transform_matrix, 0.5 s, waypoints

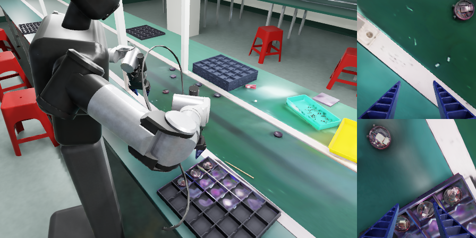R 334 -146 67, 4 21 -98, 99 -15 1, 57. L 248 429 48, 20 35 -92, 87 -50 0, 57. Camera 82 -803 788, 24 76 -60, 95 -30 0
right matrix: 0.146 0.988 0.038 0.334 0.967 -0.151 0.205 -0.146 0.209 0.006 -0.978 0.067; gripper: 0.057
left matrix: 0.459 0.866 0.197 0.248 0.794 -0.500 0.347 0.429 0.399 -0.003 -0.917 0.048; gripper: 0.057

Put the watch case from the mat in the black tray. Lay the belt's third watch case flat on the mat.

right matrix: 0.043 0.999 0.017 0.311 0.977 -0.046 0.210 -0.088 0.210 0.007 -0.978 0.071; gripper: 0.058
left matrix: 0.464 0.862 0.204 0.318 0.786 -0.507 0.354 0.462 0.408 -0.003 -0.913 0.055; gripper: 0.058
